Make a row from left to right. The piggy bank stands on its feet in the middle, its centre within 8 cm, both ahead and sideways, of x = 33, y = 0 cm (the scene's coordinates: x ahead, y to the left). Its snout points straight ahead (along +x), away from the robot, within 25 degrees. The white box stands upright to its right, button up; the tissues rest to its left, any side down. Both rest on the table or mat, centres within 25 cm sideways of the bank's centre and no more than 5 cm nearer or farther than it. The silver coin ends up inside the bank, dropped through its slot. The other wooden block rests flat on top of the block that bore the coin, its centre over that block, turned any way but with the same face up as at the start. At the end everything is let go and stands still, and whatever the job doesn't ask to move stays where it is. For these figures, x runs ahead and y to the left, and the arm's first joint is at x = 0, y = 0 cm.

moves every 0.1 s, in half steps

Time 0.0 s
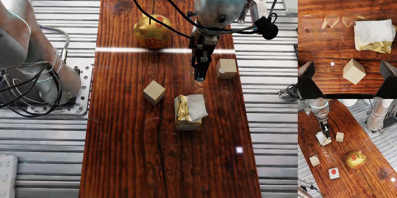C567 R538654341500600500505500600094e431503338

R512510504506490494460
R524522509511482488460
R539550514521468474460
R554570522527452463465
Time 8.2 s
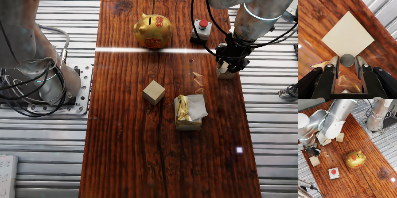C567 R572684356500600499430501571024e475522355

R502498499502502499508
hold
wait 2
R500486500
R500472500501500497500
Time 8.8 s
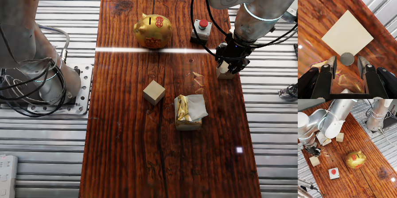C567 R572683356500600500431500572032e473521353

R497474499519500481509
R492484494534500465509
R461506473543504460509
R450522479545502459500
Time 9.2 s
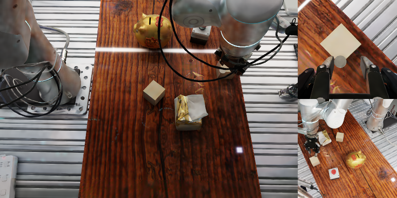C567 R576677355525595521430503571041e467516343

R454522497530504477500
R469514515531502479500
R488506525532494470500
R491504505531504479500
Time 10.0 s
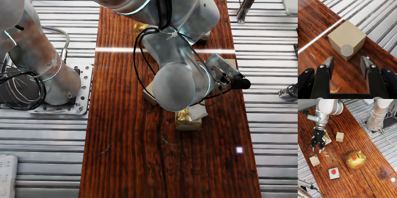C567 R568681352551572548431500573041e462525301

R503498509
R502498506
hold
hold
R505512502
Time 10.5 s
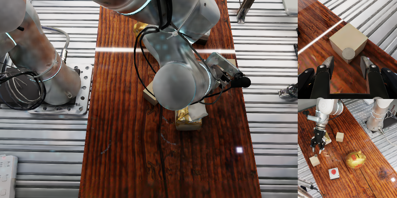C567 R569681353551571548431501572041e463526301

R513522506
R515526514
R515524518
R508514512
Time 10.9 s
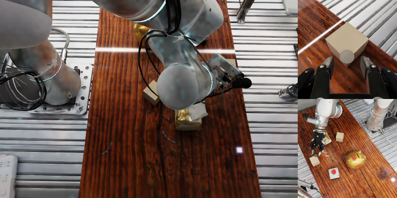C567 R571685355551571548431500572041e467530299

R502506506
R501502502500500500460
R501500502500500500460
R501500502500500500460
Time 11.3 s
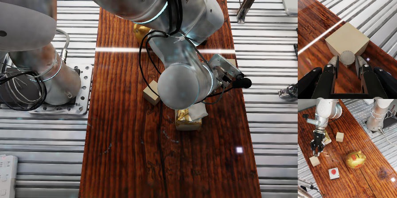C567 R571685355551571548431500572024e468530299

R501500502500500500474
R500500500500500500476
R500500500500500500476
R500500500500500500504
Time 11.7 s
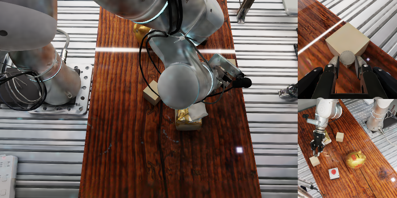C567 R571685356551571548431500572023e468530299

hold
hold
hold
hold
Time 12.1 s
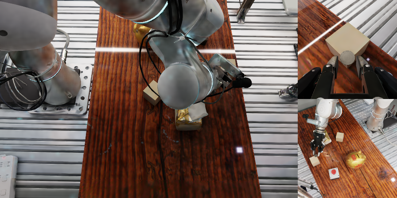C567 R571685356551571548431500572027e468530299

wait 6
R500500500500500500508
R499500498500500500508
R499500498500500500508
hold
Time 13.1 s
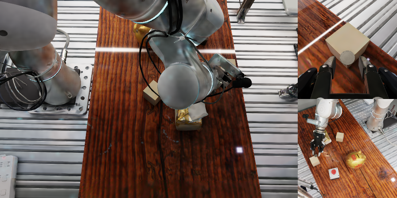C567 R571685356551571548431500572035e468530299

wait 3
R498500501
hold
hold
R500500500500500500464
R500498500500500500464
R500498500500500500464
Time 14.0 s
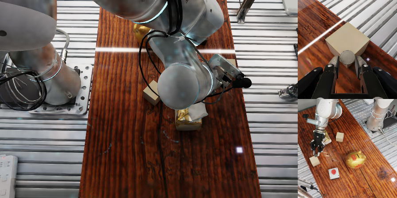C567 R571685355551571548431500572023e467530300

R500500500500500500476
R500500500500500500476
R500500500500500500476
R499484503
R497470503501500504490
R469452521495504523490
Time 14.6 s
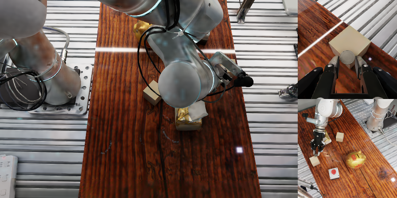C567 R570682356548573548434495575023e464526305

R442442535490510539490
R415430559483508548490
R401434551477512557490
R398440548473516558490
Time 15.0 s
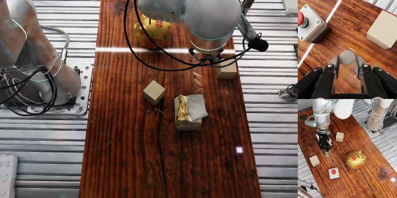C567 R555672368523589540446478581023e453510332

R401442551475520557490
R404448559473520558490
R415448567471520557490
R420454581468522555490
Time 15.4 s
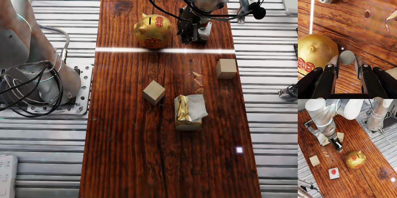C567 R530664378484597519475477594023e445506341

R422464586468522555490
R418480588464520555490
R418490588459522554490
R424504586462516549490
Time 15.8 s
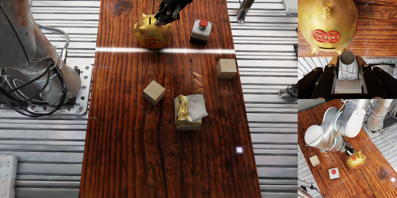C567 R506658395442582498502504600023e462514353

R432514579464514544490
R463526551478508527490
R491534530491502511490
R501518510
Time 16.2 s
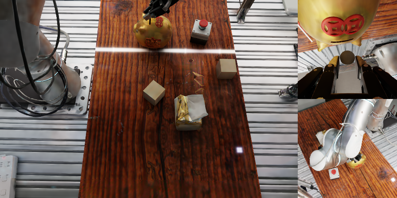C567 R498663403429569490505519598023e475524363

R503506503
hold
hold
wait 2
R507502502
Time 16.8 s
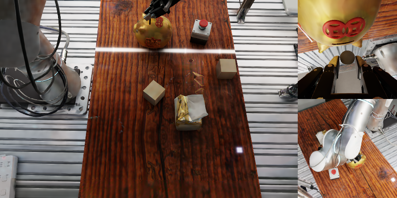C567 R498663403428569490506520598023e476525364

R514506504
R520508502
R520506502
R515504499
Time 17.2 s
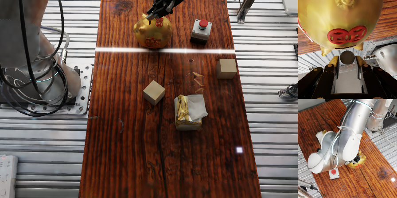C567 R501664404428569490506520598023e478527365

R508502499
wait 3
R502504499
R502506499
R500506500
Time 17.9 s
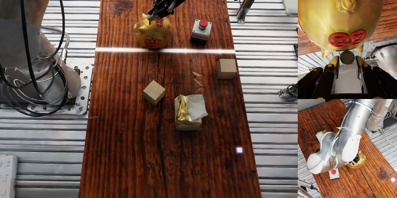C567 R502665404428569490506520598023e479528365

R500506500
R500506500
R499506498
R499508498
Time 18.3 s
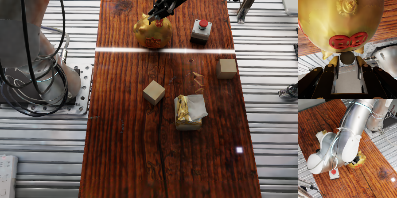C567 R502665404428569490506519598023e479528365

R500508500
R500508500
R500506500
R500502500
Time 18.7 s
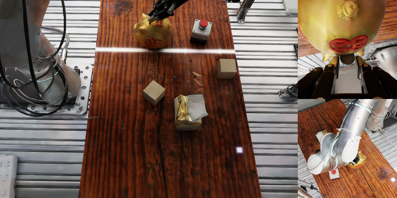C567 R502666404428569490506519598023e479528366

R500502500500498500514
R500500500500498500508
R498500501500500500508
hold
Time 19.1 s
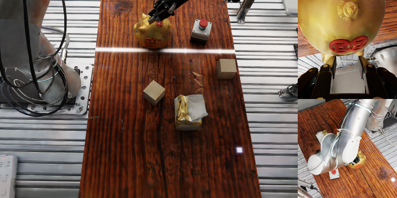C567 R502667404428569490505520598033e479528366

hold
hold
hold
hold
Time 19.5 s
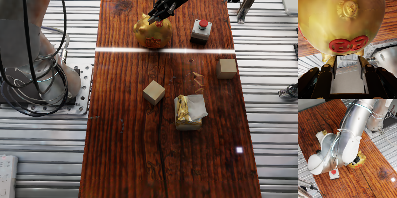C567 R502667404428569490505520598031e479528366

R505486502501500497500
R511472502501502496500
R557482512500504470540
R603500522503508446540
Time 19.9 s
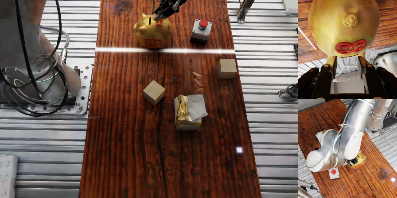C567 R511665406439579492511518598038e474524364

R619508525503508435540
R615516522502508434540
R600524514502508438536
R583528507502508444524
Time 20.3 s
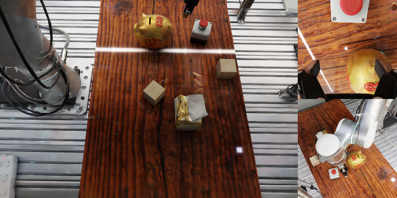C567 R540667414485599500525504597087e461514362

R550528498500506464512
R519526489499502479500
R509516489499502490500
R497508491
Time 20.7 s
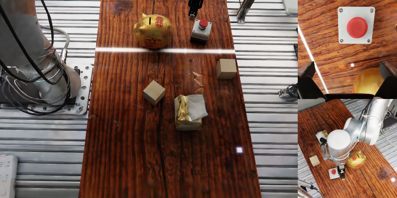C567 R546670414500600500527500596093e457513363

R499502496
hold
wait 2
R509502495
R519506489
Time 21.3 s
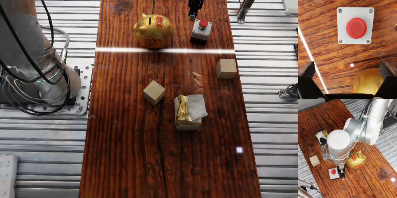C567 R546671413500600500527500596093e458513363

R538518476
R555530464
R550544466
R538552474
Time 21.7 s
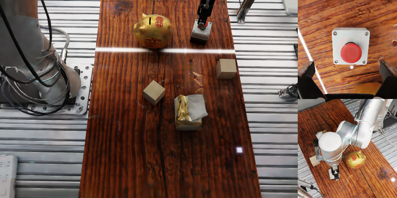C567 R555676408500600500527500596093e464517365

R514552487
R502550493
R499546496
R496546495
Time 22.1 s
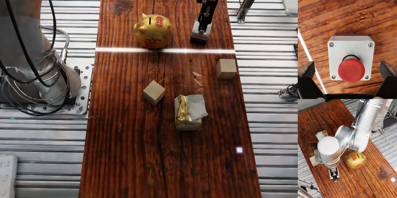C567 R557685408500600500527500596093e469521367

R495542493
R494536496
R495522498
R496510499
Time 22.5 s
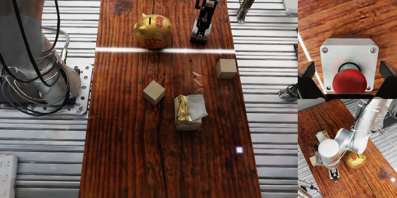C567 R557690407500600500528500596093e472523369

R497500499500500500460
R500496500500500500460
R499496498500500500460
R500498500500500500460
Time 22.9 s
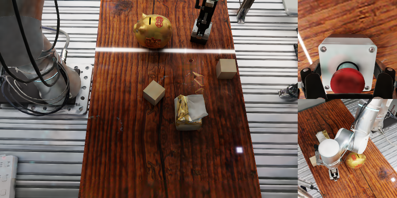C567 R556690407500600500528500596072e471523369

R500500500500500500460
R500500500500500500460
R500482500500500500460
R500464500
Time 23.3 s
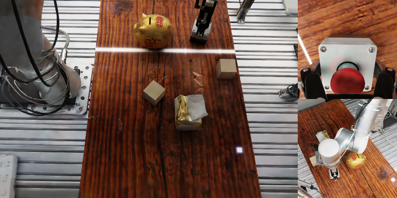C567 R556689406499600499528501596072e470521367

R488438472502498499490
R474422443502496499490
R456424403502496499490
R443434384500494500490
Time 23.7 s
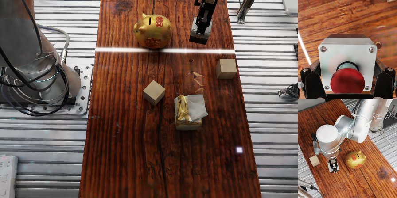C567 R551675394500600500523500597072e459513358

R430444372500496500490
R431448374500496500490
R430456372500494500490
R430464370500494500490
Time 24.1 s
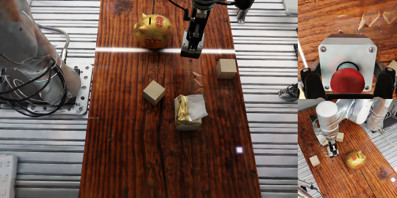C567 R538665370500600500516500599072e441505346

R426478365501496502490
R428486364501496502490
R428500364500498500490
R428510364500498500490
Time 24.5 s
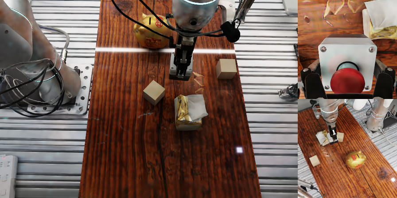C567 R526663344500600500510500600072e427502339

R423524364499498503490
R425532367499498503490
R425542369501496502490
R425548369501498502490
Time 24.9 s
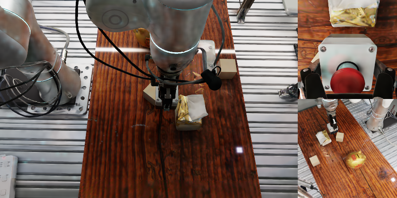C567 R513669319501600500503500600072e423502336

R429566379501502502490
R432582390499500503490
R444590428
R458590464500504506490
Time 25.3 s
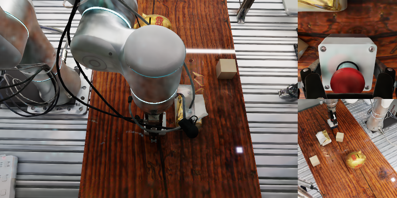C567 R505683301501600499502501600072e434504335

R475564490
R484542497
R496518499
R498508501e505502490
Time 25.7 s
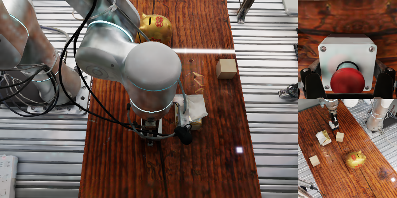C567 R502690300499600499502501600072e444506334

R502500499502500499521e496500489
R503500501502500499521
R503500501500502500521
R500500500500500500517
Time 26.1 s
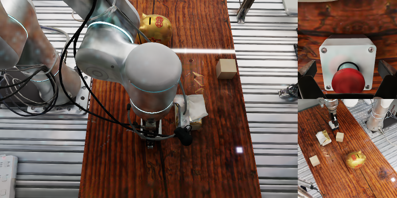C567 R503690300499600500502500600091e444506333

hold
hold
hold
hold
R500482500
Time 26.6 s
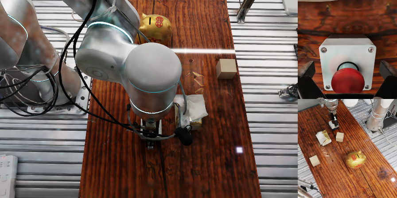C567 R503690300499600500502500600093e444506333

R500462500
R517426518504512505500
R527400535508526512500
R568412569512544521500
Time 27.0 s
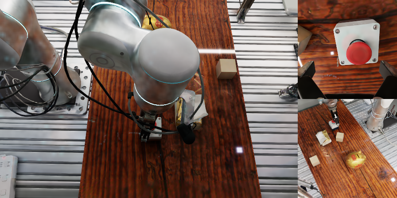C567 R499678307487599506519496598093e434504335

R593442597514562533500
R595490603512558542500
R593520593508552542500
R568532563502538531500
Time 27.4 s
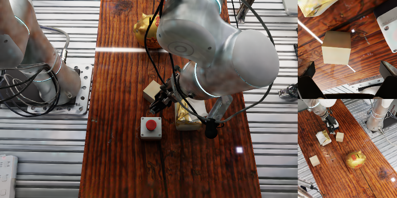C567 R511676327465590524559502581093e454510336

R553530537500522519500
R529514516501510508500
R515504501
R506498498
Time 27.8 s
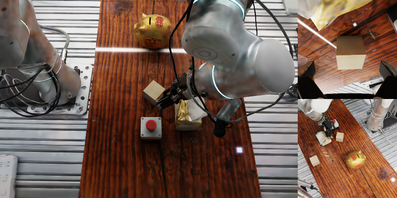C567 R516679331461588527564505577093e463514337

hold
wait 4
R485504512492500488500
R469508519485500475500
R429524539481496469500
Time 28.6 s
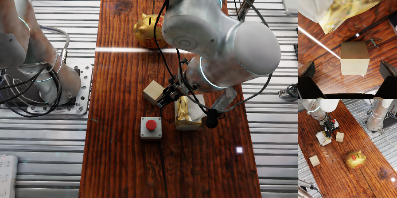C567 R518680332475595520566501575093e455510339

R406546545477496464500
R404554535486494484500
R415556517495492504500
R472544497
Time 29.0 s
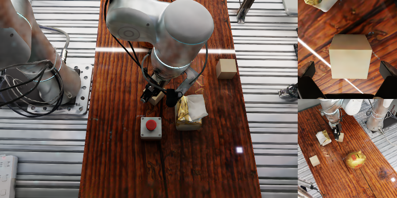C567 R507689337487599511564500576093e445506341

R492536501
R492520501501500502460
R494504500501500502460
R500496500500500500460
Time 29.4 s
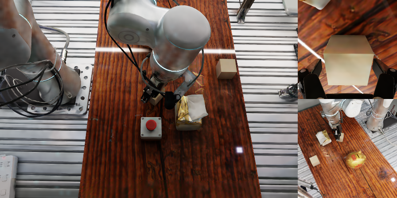C567 R506692337486598511564500577069e449507342

R502498499500500500460
R502500499500500500460
R502500499500500500460
R501500497500500500460
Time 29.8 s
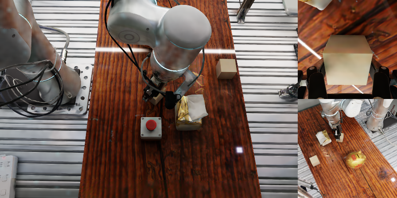C567 R506692337486598511564500577061e448507342

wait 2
R500482500
R500464500
R516424505499498498490
R528394507501496497490
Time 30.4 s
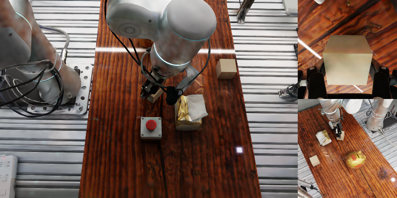C567 R504683337483598511563503577061e441505341

R585400526502484493490
R627418537501474491490
R649446550500468494490
R654466555500466494490
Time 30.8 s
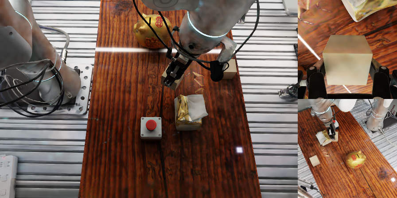C567 R525669344484598508547501588061e442505342

R655480557501464496490
R652484555499466498490
R655488557499466498490
R658492560501466496490
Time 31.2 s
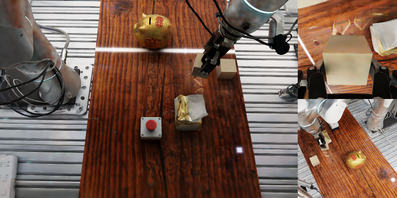C567 R551667353482598503523501597061e461513348

R656502558501466497490
R651508558501466497490
R617530546501478497490
R581546533501486497490
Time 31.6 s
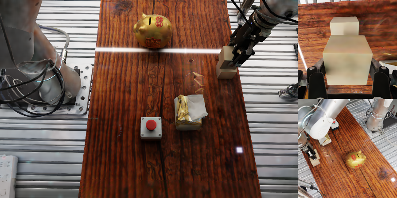C567 R575671362482598500504500600061e479525353

R535542515500494500490
R511532507
R504514505
R501504504
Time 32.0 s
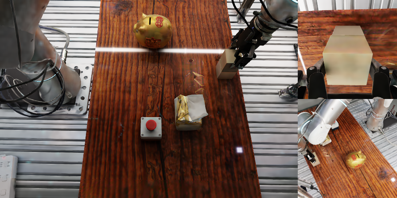C567 R578677362482598500502501600061e483530354

R501500504500500500528
R501500504500500500528
R501498504500500500528
R499500503500500500523
